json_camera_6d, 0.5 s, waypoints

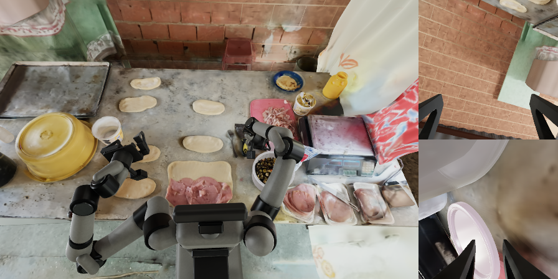R 311 49 1233, 71 52 48, -58 3 82, 27. L -265 -3 765, -4 -63 78, -93 30 19, 89. Camera 1102, 1 -51 -86
{"right": {"position": [0.311, 0.049, 1.233], "rotation": [-0.407, 0.856, -0.318, -0.577, 0.029, 0.816], "gripper": 0.027}, "left": {"position": [-0.265, -0.003, 0.765], "rotation": [0.355, 0.716, 0.601, -0.934, 0.300, 0.194], "gripper": 0.089}}

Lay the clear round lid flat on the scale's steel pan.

{"right": {"position": [0.320, 0.050, 1.236], "rotation": [-0.407, 0.860, -0.309, -0.572, 0.024, 0.820], "gripper": 0.023}, "left": {"position": [-0.265, -0.003, 0.765], "rotation": [0.355, 0.716, 0.601, -0.934, 0.300, 0.194], "gripper": 0.089}}
